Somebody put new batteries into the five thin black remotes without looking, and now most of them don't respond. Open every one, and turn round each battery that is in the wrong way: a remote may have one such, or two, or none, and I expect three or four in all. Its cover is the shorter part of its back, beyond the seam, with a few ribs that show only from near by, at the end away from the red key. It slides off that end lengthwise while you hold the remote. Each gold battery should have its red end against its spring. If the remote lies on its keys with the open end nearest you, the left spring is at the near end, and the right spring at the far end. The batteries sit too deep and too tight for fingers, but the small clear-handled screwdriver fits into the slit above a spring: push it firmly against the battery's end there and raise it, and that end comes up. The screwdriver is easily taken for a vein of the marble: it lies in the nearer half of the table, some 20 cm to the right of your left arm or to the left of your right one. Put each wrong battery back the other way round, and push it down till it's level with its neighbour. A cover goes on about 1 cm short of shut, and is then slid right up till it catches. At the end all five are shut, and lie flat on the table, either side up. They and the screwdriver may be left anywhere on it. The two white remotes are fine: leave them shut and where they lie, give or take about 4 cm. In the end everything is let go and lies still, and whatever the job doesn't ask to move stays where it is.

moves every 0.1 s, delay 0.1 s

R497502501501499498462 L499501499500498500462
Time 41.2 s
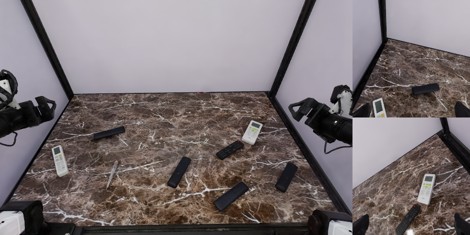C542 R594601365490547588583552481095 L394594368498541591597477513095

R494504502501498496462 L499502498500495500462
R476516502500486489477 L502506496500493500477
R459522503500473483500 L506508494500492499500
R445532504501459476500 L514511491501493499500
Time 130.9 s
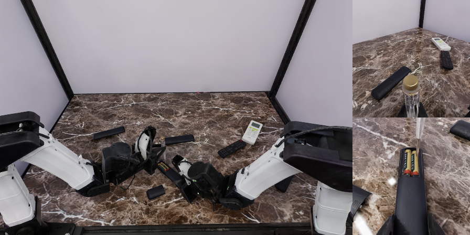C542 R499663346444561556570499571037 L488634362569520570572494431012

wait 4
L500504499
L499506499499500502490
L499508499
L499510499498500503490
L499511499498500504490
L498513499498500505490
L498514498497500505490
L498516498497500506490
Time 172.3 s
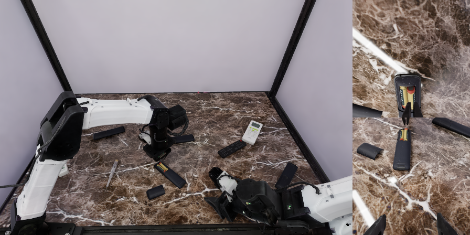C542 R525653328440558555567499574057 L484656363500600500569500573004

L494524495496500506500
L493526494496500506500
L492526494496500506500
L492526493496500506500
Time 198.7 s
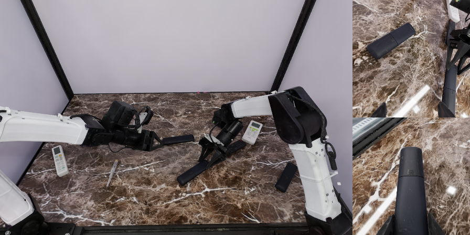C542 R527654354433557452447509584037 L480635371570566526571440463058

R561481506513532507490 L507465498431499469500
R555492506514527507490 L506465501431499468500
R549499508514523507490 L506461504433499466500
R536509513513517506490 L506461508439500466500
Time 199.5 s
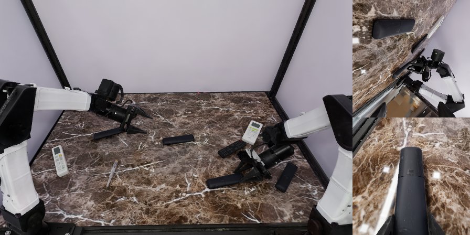C542 R552661345422558479480508598037 L472632387591541492538426556058

R504506517509504504490 L513472494491509483500
R505502517509504503490 L513470494496509484500
R506502517509504502490 L512471494497509484500
R506502516509504501490 L512473493497509485500
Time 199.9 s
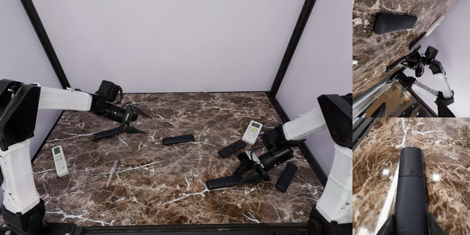C542 R552662345419555479480509598037 L472632387592538491536428560058

R507502516509503500490 L511474493498509486500
R507502516510503500490 L510476493498509487500
R507502516509503499490 L508480491498508488500
R507502516509503499490 L506485489497507490500
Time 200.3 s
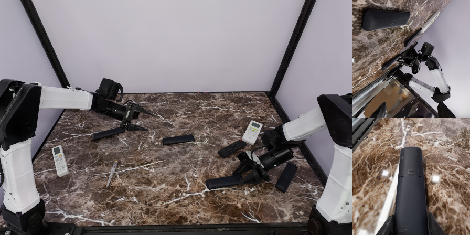C542 R552662345419554480481508598037 L474628388594533488533426559058

R507502516509503499490 L504489489497506492500
R507502515508502499490 L503493490497505495500
R505502512507501498490 L501496493498503497500
R503502509506500498490 L500499495498502498500
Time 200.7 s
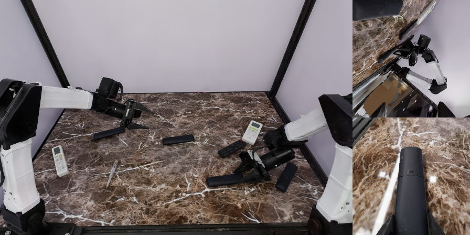C542 R553662348417554483483505598037 L475625386595527484531425559058

R502501506505500498490 L500500497
R501501505504500498490 L500502498
R501500503 L499503499
L499503499
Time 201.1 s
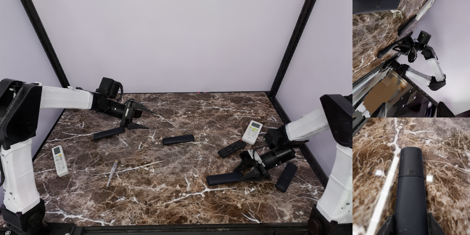C542 R553663349418555486483501599037 L475624386595525483530425559058

L499503499
L499503499
L499503499
L500503499
L499503499
L499503500
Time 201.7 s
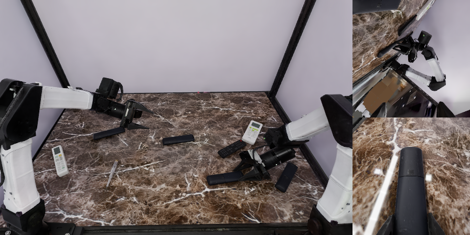C542 R553663349418556486483500599037 L475625386595525483530425559058

hold
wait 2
R500496499499500500521
R500492499499500500521
R502489493496499500520
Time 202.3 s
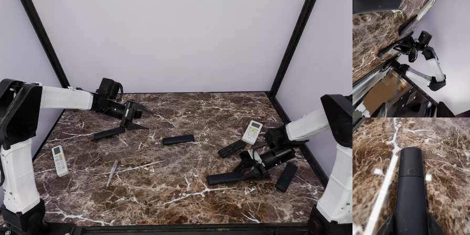C542 R554663350419557487483498599055 L475625386595525483530425559058

R503485484491498500500
R507469485489498500500
R510453489490498500500
R513445504494496493500
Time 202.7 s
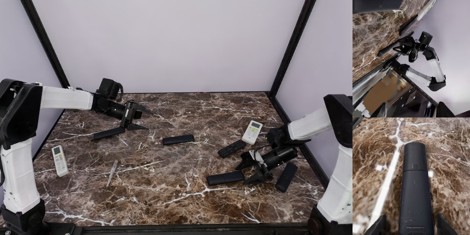C542 R557661349422560484483503598057 L475625385595525483531426560058

R515444513497493486500
R512453522500488477500
R509462526502484469500
R503473529506481464500
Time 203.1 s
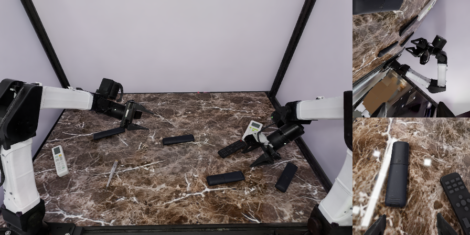C542 R563647362437577488475495597057 L475625386595526483531426560058

R501483530507480460500
R499498530508483458500
R498505533511485457500
R493512527511487464500
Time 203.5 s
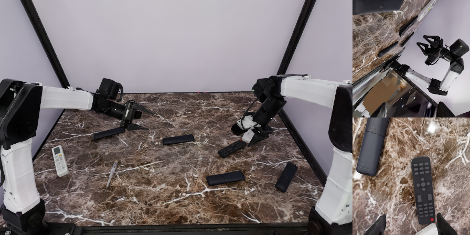C542 R561644378474596495454492588057 L475625386595526483531426560058

R489516522511489471500
R492519508505492481500
R494519499500495489500
R495511495498498495500
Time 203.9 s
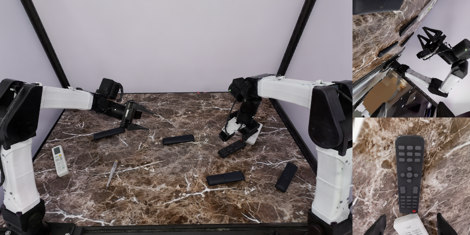C542 R559650384498600504443495582057 L475625386595526483531426560058

R495507491496499498500
R494505488495499499500
R493505486493499500500
R493505485493499500500
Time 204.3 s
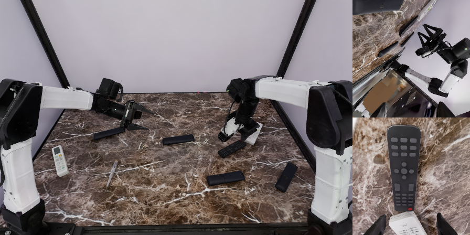C542 R560650386500600507443494582057 L475625386595526483531426560058

R492505484493499500500
R493504485493499500500
R496503488494499500500
R499501492496500501500
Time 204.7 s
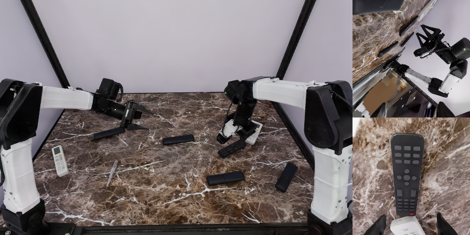C542 R558651383501600503442499581057 L475625386595526483531426560058

R499499496
R499498499
R499498501
R500498501
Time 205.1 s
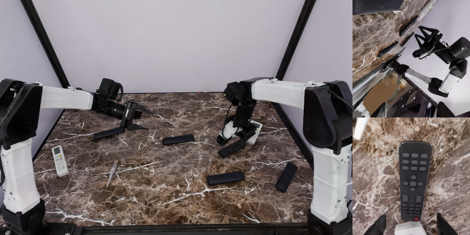C542 R558652382500600500442500581057 L475625386595526483531426560058

R500498502
R501498502
R501498502
R500498502
R500498501
R500498501
R500498501
R500498501
R500498501
R500498501
R500498501
R500498501
R500504505502501500500
R501510509503503501500
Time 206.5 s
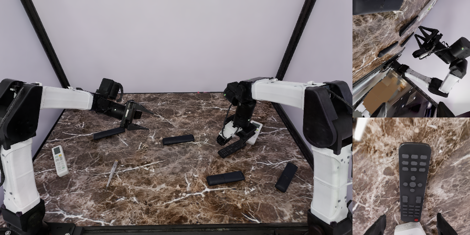C542 R558652382500600500442500581057 L475625386595526483531426560058

R503519509503503501500
R506527508502504500500
R507530505500503499500
R507529504499503499500
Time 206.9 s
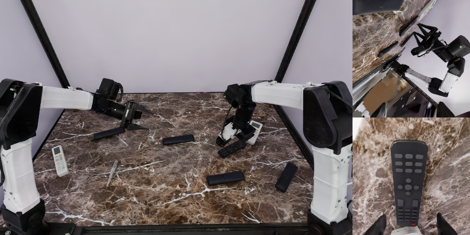C542 R558656383499600503443496582057 L475625386595526483531426560058

R506528501498502499500
R507528497496502498500
R506524497495502498500
R505519498496502498500
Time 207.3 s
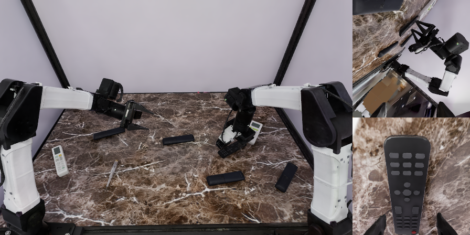C542 R558659383499600504444496582057 L475625386595526483531426560058

R505516498496502498500
R505515498497502498500
R505515498497502498500
R505515498496502498500
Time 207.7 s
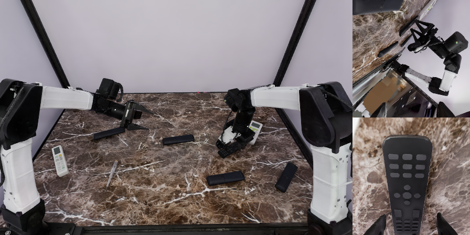C542 R558660384499600504444496583057 L475625386595526483531426560058

R505513497496501498500
R504509498497501499500
R502502499
hold
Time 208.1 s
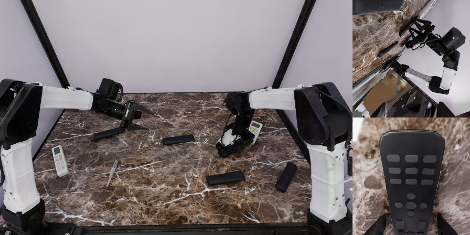C542 R560664383500600500445500583057 L475625386595526483531426560058

hold
hold
R500498500500500500460
R500497499500500500460
R500497499500500500460
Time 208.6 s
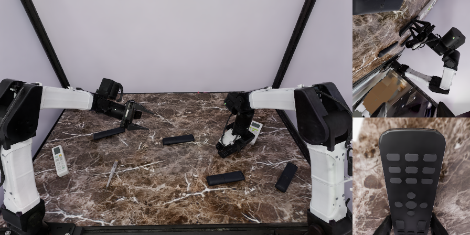C542 R560664383500600500445500583037 L475625386595526483531426560058

R500497499500500500463
R502488494498501499463
R503479490496502498463
R495466498502504498490
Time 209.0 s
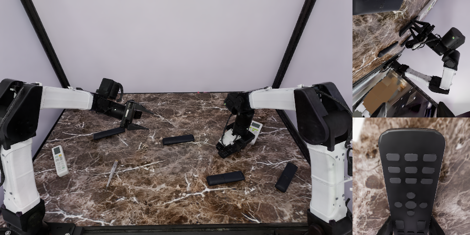C542 R560664381501600498445503584037 L475625386595526483531426560058

R485454510510506500490
R470446522523510503490
R457443526532513505490
R445444523539517510490
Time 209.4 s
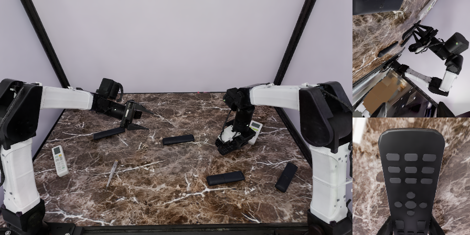C542 R556654383502600507452494588037 L475625386595526483531426560058

R440450519543520514490
R439457513542522521490
R436457514544524527490
R436457516542523534490
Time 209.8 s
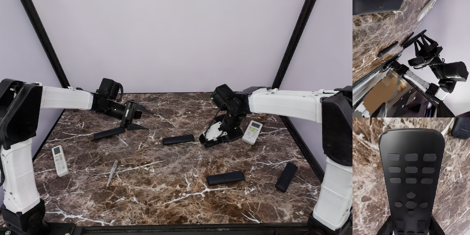C542 R540646381495592539467462586037 L475625386595526483531426560058

R437455516540522538490
R439454516536521543490
R440452517534520546490
R441455514529517545490
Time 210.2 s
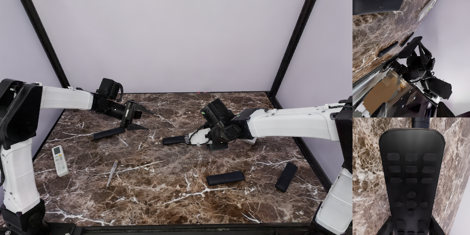C542 R525643379481575563494435576037 L475625386595526483531426560058

R443458511525514543490
R447466510519510535490
R451479509514507527490
R460488513510505518490
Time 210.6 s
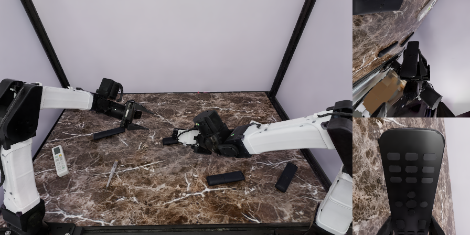C542 R511640379469558575520427565037 L475625386595526483531426560058

R467489517509504513490
R474479518509504512490
R476468518510503513490
R479463515510503513490
